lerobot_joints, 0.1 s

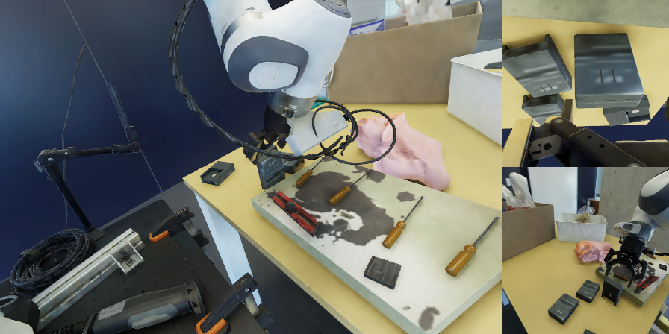R joints -37 39 37 -115 18 139 -114, 574 93 99, -6 56 -82, -100 -8 2, 87. Camera 294 -361 377, 39 78 -49, 81 -55 -22
{"j1.pos": -37.4, "j2.pos": 38.8, "j3.pos": 37.2, "j4.pos": -115.5, "j5.pos": 17.8, "j6.pos": 138.5, "j7.pos": -114.0, "grip.pos": 100}

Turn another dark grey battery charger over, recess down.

{"j1.pos": -35.8, "j2.pos": 42.9, "j3.pos": 36.0, "j4.pos": -113.6, "j5.pos": 17.1, "j6.pos": 141.3, "j7.pos": -115.3, "grip.pos": 100}
